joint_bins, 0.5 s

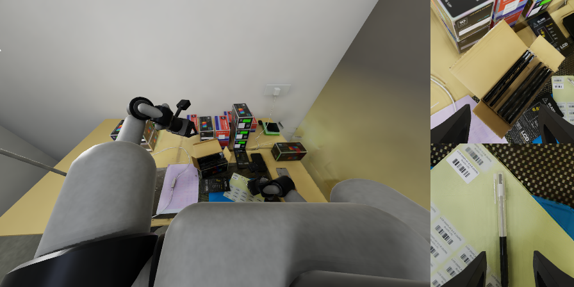R joints 30 40 -12 -140 25 64 11, 362 -144 61, 44 16 -88, 36 -93 1, 36. L joints -6 37 12 -136 81 89 20, 489 173 332, 48 -41 -77, -47 -87 17, 53. Torso joints 703. Base. Camera 64 58 695, 69 0 -72, 0 -100 0

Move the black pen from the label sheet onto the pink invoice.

130 125 129 129 125 128 125 74 128 128 128 128 128 128 128 153 128 128 128 128
